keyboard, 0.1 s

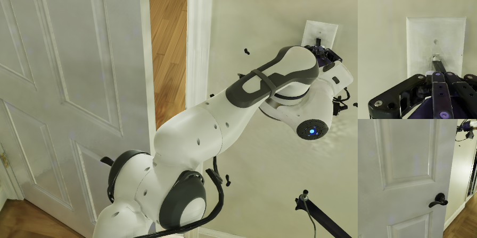R 372 1023 1094, 22 14 97, -98 -1 22, 0. Camera 1538, 0 77 63, 100 0 0

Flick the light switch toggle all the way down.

> a5 s7 z40
